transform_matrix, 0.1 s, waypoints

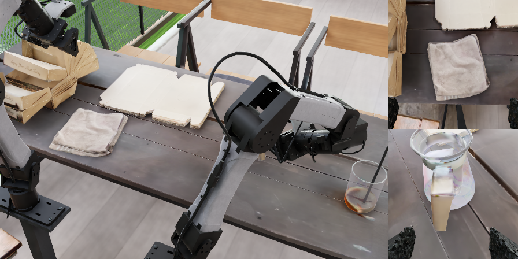R 380 -309 125, 39 74 -55, 87 -49 -5, 67. L 280 278 312, 48 1 -88, 0 -100 -1, 94. Camera -534 -495 877, 71 33 -62, 43 -90 0
right matrix: 0.306 0.868 0.391 0.380 0.460 -0.494 0.738 -0.309 0.834 -0.046 -0.550 0.125; gripper: 0.067
left matrix: 0.878 -0.002 0.479 0.280 -0.006 -1.000 0.005 0.278 0.479 -0.007 -0.878 0.312; gripper: 0.094

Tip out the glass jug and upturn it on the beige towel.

right matrix: 0.326 0.864 0.384 0.376 0.397 -0.493 0.774 -0.304 0.858 -0.100 -0.504 0.132; gripper: 0.066
